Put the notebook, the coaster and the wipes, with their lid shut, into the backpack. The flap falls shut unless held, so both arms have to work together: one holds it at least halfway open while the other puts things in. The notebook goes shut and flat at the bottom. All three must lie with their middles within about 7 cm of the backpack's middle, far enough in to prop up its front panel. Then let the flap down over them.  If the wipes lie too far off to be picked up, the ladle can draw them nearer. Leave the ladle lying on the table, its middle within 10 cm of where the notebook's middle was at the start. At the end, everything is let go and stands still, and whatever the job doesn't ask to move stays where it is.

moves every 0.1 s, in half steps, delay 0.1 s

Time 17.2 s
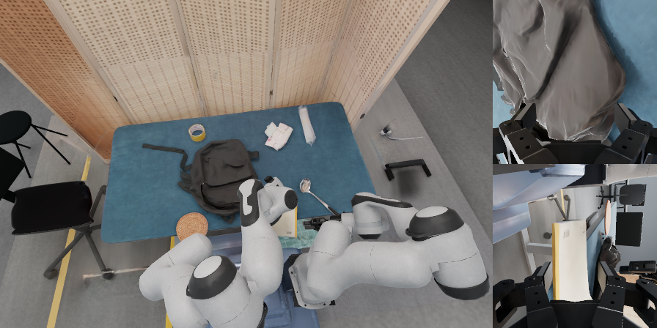C561 R561794331407536505464407503050e618662279 L494779365452579538560561448083e486661253

R519532521 L530532501513478512500
R524524517 L522536500510482509500
R526520512499500492500 L513540499507486506500
R525520510499500492500 L507540497504490505500
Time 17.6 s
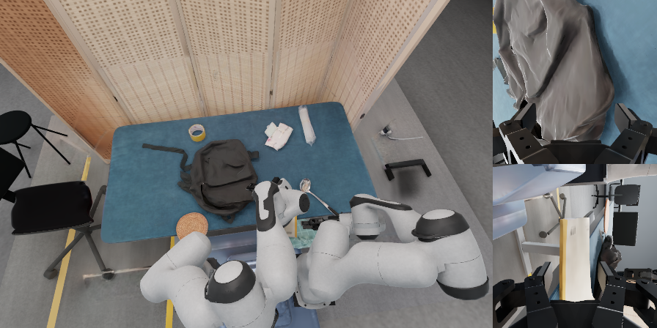C561 R559798332406532506468405501050e625669279 L501782366444573539559569458083e494670251

R521516509498500494500 L502540495501492504500
R512510508 L502536493501492502500
R505506507 L502534493501492502500
L504534494500494500500
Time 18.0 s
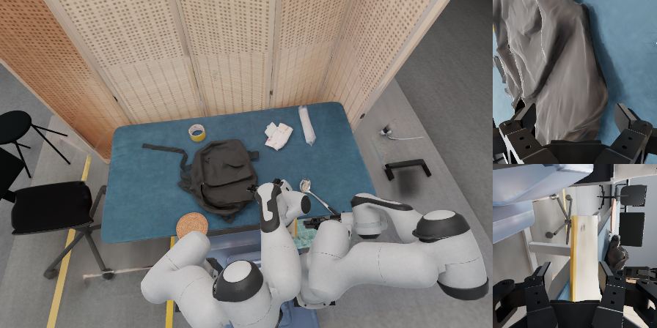C561 R563801333407536505464407502050e626670279 L501786366441571539559570460083e498674252

L504534494
L504534494
L503528497
L503522497
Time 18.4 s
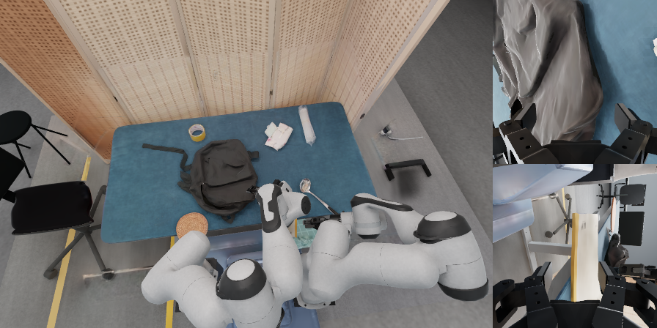C561 R562801334407535505465406502050e627671279 L501788365441571538559571460083e499675253

L506518498
L506518498
L506518498
L505518496
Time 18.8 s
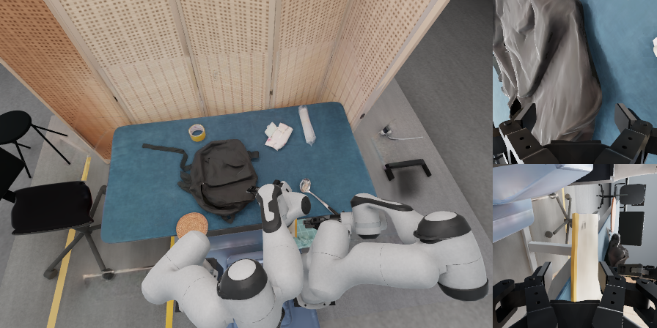C561 R562801334407535505465406502050e627671279 L501789365441571538559571460083e500676253

L504514499
L503510501
L501504502
hold
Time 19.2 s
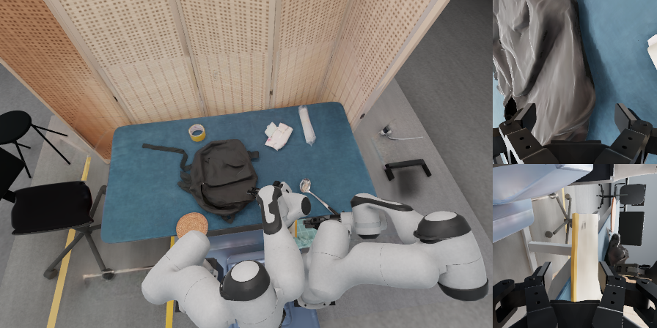C561 R562801334407535505465406502050e627671279 L501791365440571538560571462083e501678252

hold
hold
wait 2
R477504496501504497500 L485518506
R454508496501508497500 L471538513
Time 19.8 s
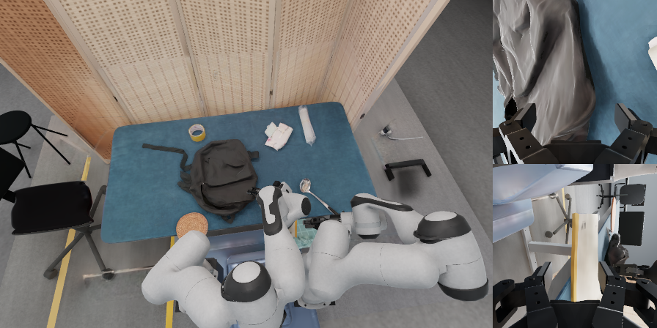C561 R562801334407535505465406502050e627671279 L501791365440571538560571462083e502679252

R437512496502508499500 L458538520
R427512500501508502500 L447530524
R431514509501508504500 L453500522498500501500
R434516517503508503500 L464476518497502499500
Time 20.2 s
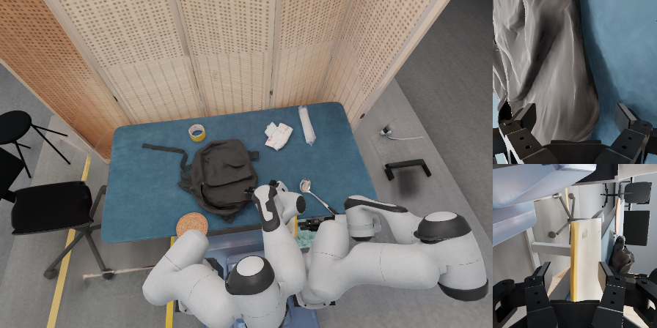C561 R556803332408538506462407504050e627672279 L497796369441571538561570463083e504680255

R451510519504506505489 L473452514493506492500
R468500517502504506489 L475434514489512487500
R482492513502504506481 L467426515481522479500
R490490512501504504488 L459426511475528475500
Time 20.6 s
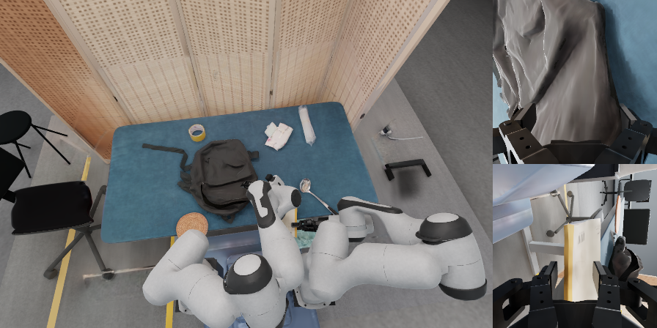C561 R550804332407537507463407503037e630675279 L494789374443573539561569461083e502677257

R492486512501504502479 L450438509470534473500
R492482512501504502488 L446452505465538470500
R492478512501504502477 L448470503463542471500
R495476508501504502486 L453482501459544471500
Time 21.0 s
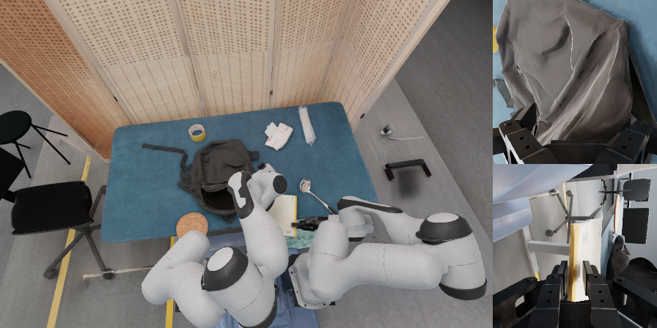C561 R549804333407537508463407503016e630675279 L487777382458581540561558446083e492664261

R495458508501504502485 L459492499457544471500
R494442511501504502490 L468500500457546471500
R496424512500504500491 L476508499458548473500
R498414511497502499492 L480514499456548474500
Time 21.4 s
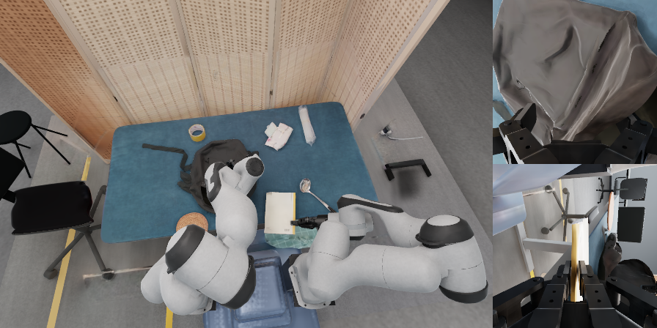C561 R547798335407535509465406502007e627672277 L479770386475591533555542428083e475650272

R499416513497502497494 L485518499457548478492
R496418512495500498495 L488518502456548480492
R486426520494500500495e419428497 L493514505455548483489
R482436531494500502495e439448504 L496508506453548484494
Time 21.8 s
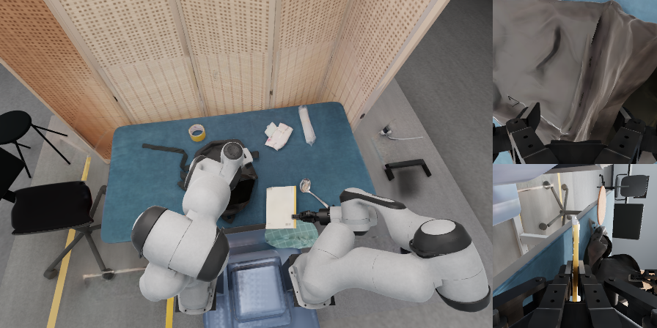C561 R548787339408537510463407502005e618662272 L474770389490597521541524412073e460643283

R475450548 L501506508453546484490
R472460562 L502506510451542484494
R470466578498502505495 L505508518449534483492
R469470593500504506495 L500512528445528485500
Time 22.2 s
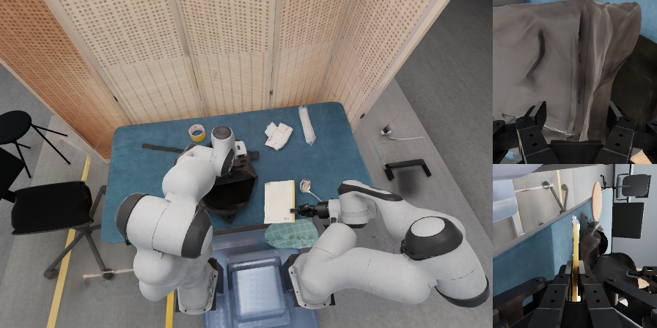C561 R545782344408538509462408503005e612658273 L472769391497600506525506404062e451642292

R467472605500504506495 L498518539443520485495
R463472610500506506495e542532559 L496526551439514485500
R464472612500506506495e539534564 L497538555436508484494
R463474610501506508495 L500548556435506486495
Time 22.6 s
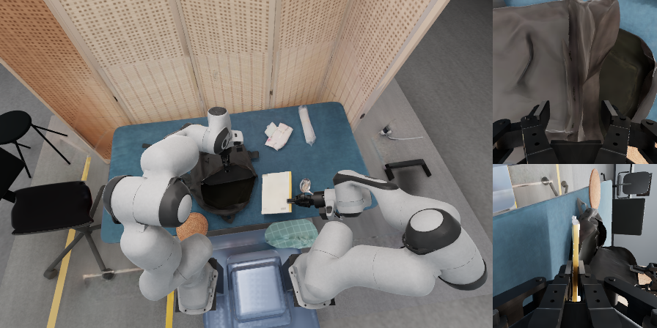C561 R542779357408539509461408504005e616660281 L470766397503598479515479403054e435647310

R464476608501506508495 L502556555436504488492
R464478608501508508495 L501560553434504491494
R474480583499508509495 L504554539452502497500
R480482555500506511495 L504544526468502501500
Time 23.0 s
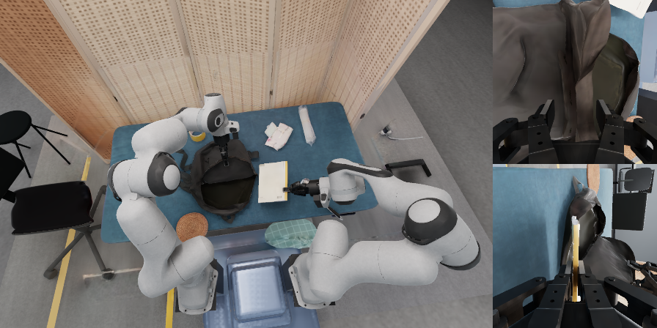C561 R538778370409540510460408504005e619663290 L470770404510588453510452413045e424661332

R487486533500506511495 L502532512481502505500
R491488521499506509495 L496518501488504509500
R492488518501506508495 L492510497491504510500
R489488517501506508495 L489510494494504511500
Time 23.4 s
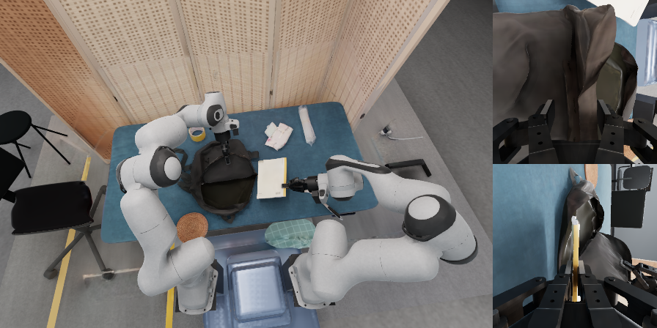C561 R537777373409539510461408504005e620665293 L471773407513583446509445417045e422670340

R491488516500504506495 L493514494495504508460
R492492512 L496514495496502506460
R495496508 L499512496497502503460
R497500503 L499508498498500501469
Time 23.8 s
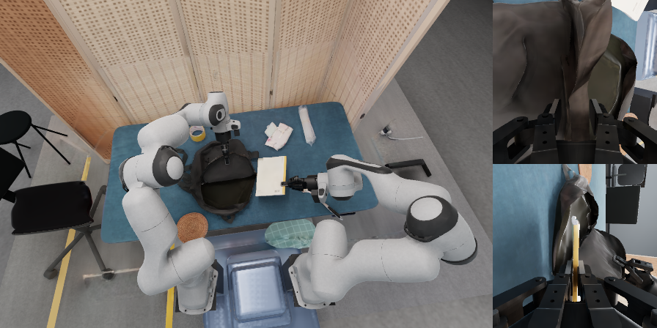C561 R536776375408536512464407505005e622666293 L470774406509582444510443418027e423671342

L498502501499500498478
L498500501499500498487
L499500503502500499490
L499500503502500499491
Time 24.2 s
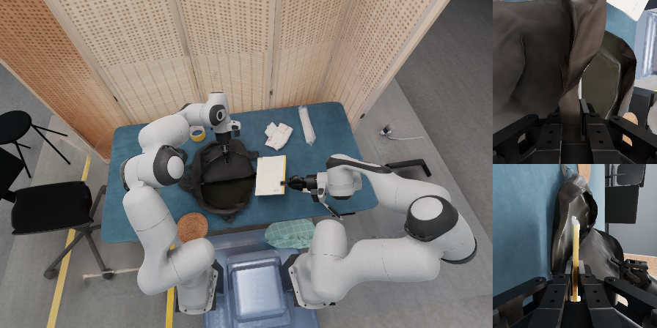C561 R536775376407536512465407505005e622667293 L470775406508582443510442419009e423672342

L499500503502500499491
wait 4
L498484505499500498491
L497466508496500495491
L494450513493500494491
L494436513489502494491
L497432514486500492491
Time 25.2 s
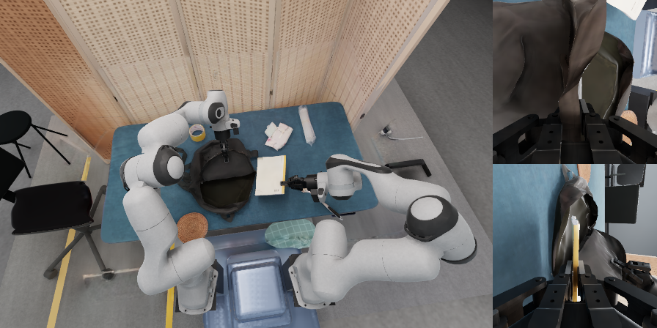C561 R536775376407536512465407505005e622667293 L469773408508582443510443419009e423672342

L499432515486500492491
L503436518485500493491
L503440520485500493491
L504446522485500493491
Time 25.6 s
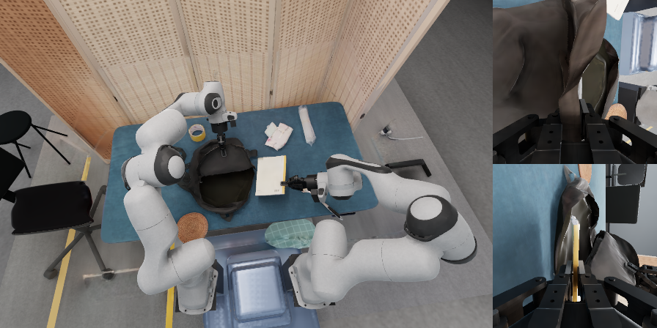C561 R536776375408536512464407505005e622666293 L467763411510580440509440421009e424673343

L504454522486500492491
L505460519486500492491
Re491492505 L507472512489500494491
Re491492505 L508476510492500495491
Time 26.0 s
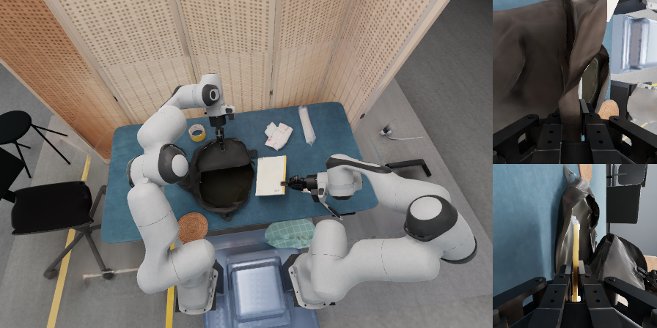C561 R536776375408537512464407505005e622666293 L466757414511577437508436424009e425677346

L509478507492500495491
L508476510492500495491
L508474510493500494491
R500496500 L508472510493500494491
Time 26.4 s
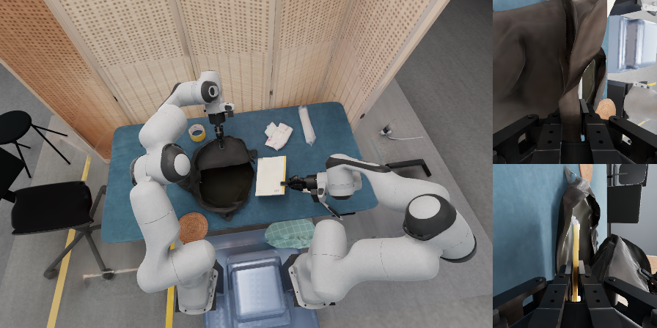C561 R536776375408537512463407506005e621665294 L465755416511575435508434425009e426680348

R500496500 L508474510493500494491
R500496500 L508480505493500494491
L511484502494500496491
L512488498494500496491
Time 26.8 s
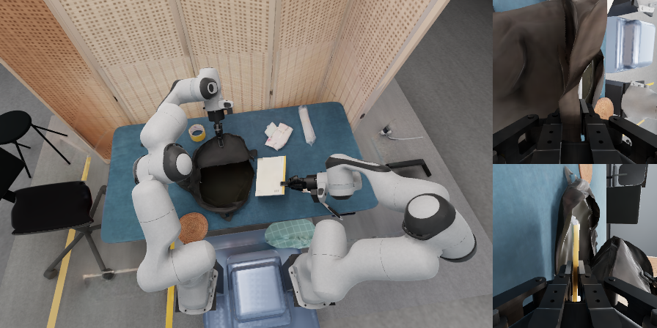C561 R536776375408537512464407505005e621665294 L465752418512575434507433426009e427682350

L512490498496500495491
L512490498496500495491
L511490496496500495491
L511490496
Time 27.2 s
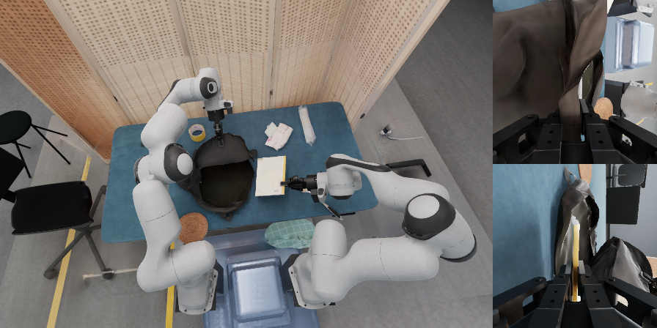C561 R536776375408537512464407505005e621665294 L465752418512574434507433426009e427682350

L511492496
L510494494
L507496495
L503498497
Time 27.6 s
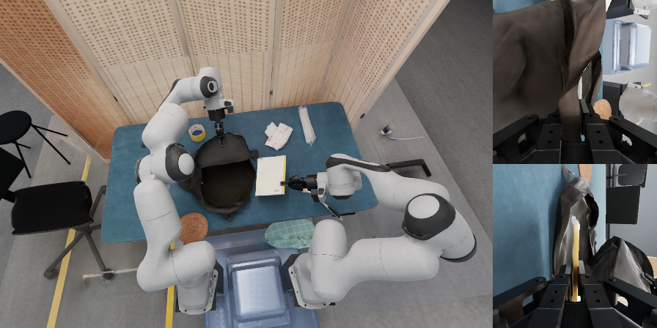C561 R536776375408536512464407505005e621665294 L466751418513573433507432427009e428683350

hold
hold
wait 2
R475506503
R449512507
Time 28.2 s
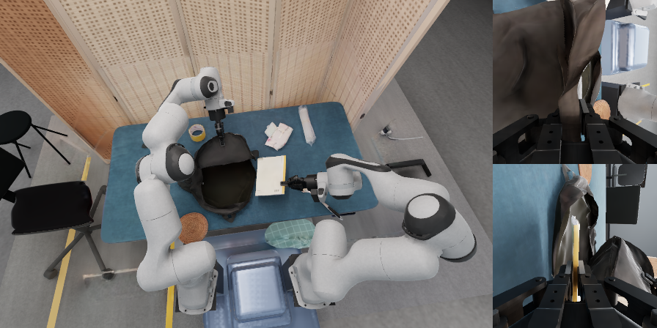C561 R536776375408536512464407505005e621665295 L466751418513573433506432427009e428683351

R422520508
R406528512
R397530511
R398530513
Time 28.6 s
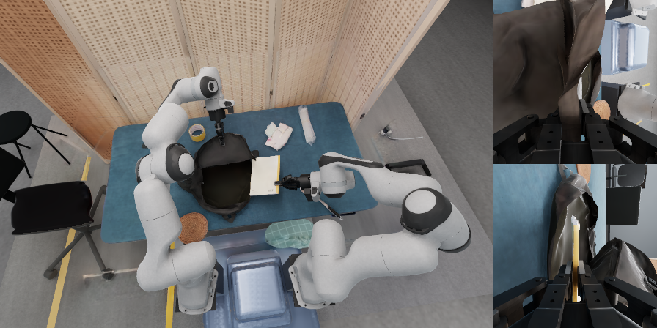C561 R527777376408537511464407505005e621667301 L466751418513573433506432427009e428683351

R402528514
R406528517503504503495
R405526521503506503495
R404526524501506504495
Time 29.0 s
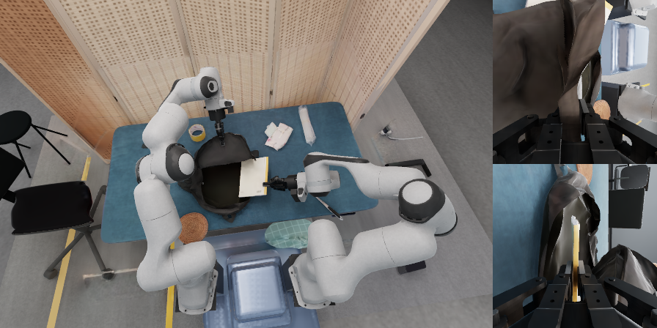C561 R514781377408538510462407505005e624675312 L466751418513573433506432427009e428683351

R402526524501506504495
R402526524501504504495
R402528524501504504495
R402528523501504504495
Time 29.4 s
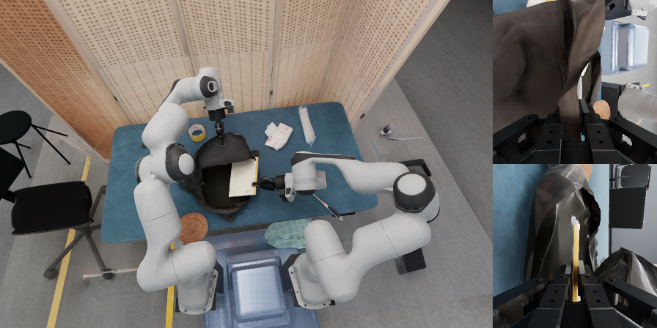C561 R501784379408538510463407504005e626688323 L466751418514573433506432427009e428683351

R402528523500506504495
R402530523500506504495
R403530522500506504495
R410528522500506504495
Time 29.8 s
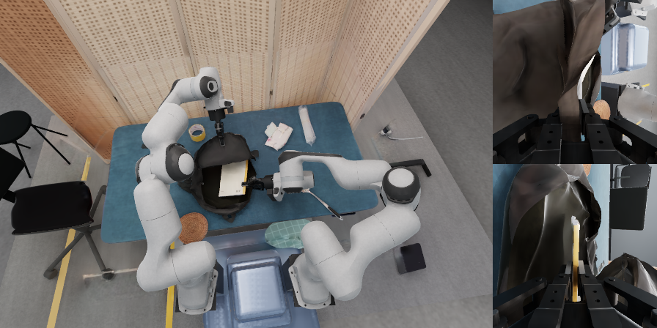C561 R488787380408537510463407504005e624703334 L466751418514573433506432427009e428683351

R430522518499506503495
R441522518499506503495
R451520517501506502495
R465518515
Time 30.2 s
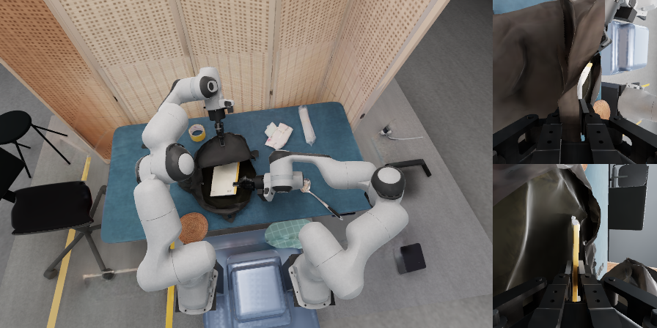C561 R478790382407535510465407504005e621717341 L466751418514573433506432427009e428683351

R476516511
R484514508
R490512506502502495514
R491512505502502495513
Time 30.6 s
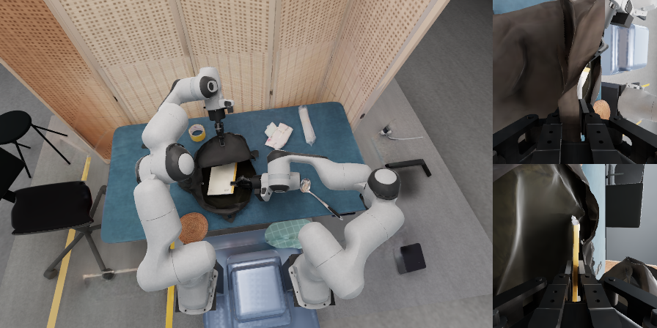C561 R475790383406534511467406505006e620724342 L466751418514573433506432427009e428683351

R493510505502502495511
R495506504
R498500505
R502496506
